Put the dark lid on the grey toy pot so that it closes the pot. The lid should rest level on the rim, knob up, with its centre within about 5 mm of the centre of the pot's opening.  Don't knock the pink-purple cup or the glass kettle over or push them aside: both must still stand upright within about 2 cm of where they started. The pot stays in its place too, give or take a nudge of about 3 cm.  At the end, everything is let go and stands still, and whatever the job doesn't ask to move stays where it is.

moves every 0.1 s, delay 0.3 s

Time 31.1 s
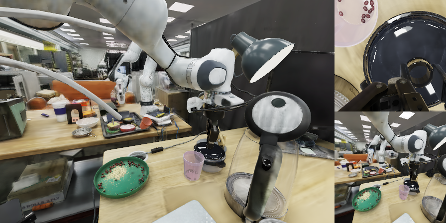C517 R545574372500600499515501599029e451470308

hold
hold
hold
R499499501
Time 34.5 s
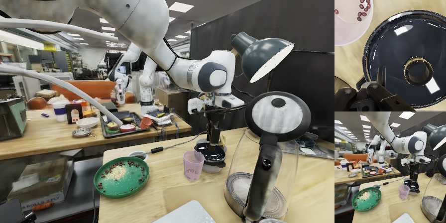C517 R546575373500600500516500599076e452471308

R471445498
R463445496
R464454493497500502500
R467464490497500502500
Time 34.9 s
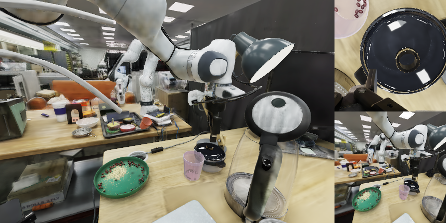C517 R545566375502600502516498599089e450467307

R476479488497500501500
R483490487497500501500
R488496487496500501500
R492498488496500501500
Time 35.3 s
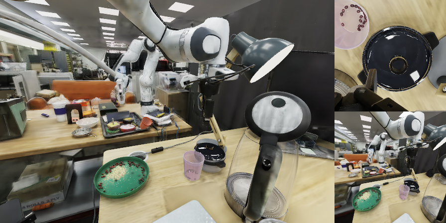C517 R538552377501600503516497599089e444459304

R493498490497500500500
R493497491497500500500
R494496492
R495496495
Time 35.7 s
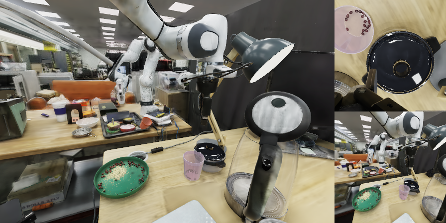C517 R536551376500600502516498599089e443457303

R497497497
R499499499
hold
hold
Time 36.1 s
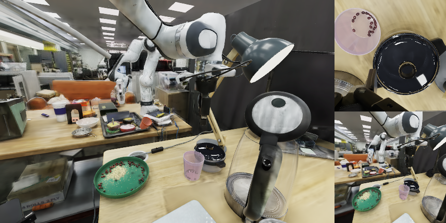C517 R535551374500600500516500599089e442456303

hold
hold
hold
hold
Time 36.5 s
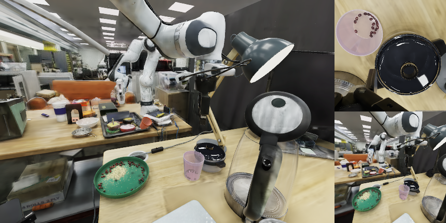C517 R534550374500600500516500599089e441455303

hold
hold
hold
hold
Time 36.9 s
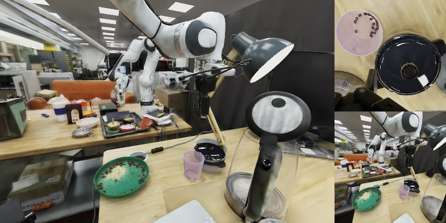C517 R534550374500600500516500599089e441455303

hold
hold
hold
hold
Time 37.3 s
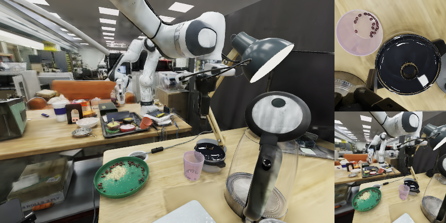C517 R534550374500600500516500599089e441455303

hold
hold
hold
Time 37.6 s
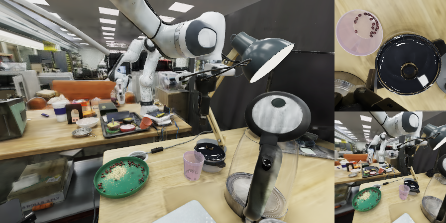C517 R534550374500600500516500599089e441455303

hold
R502500501
done
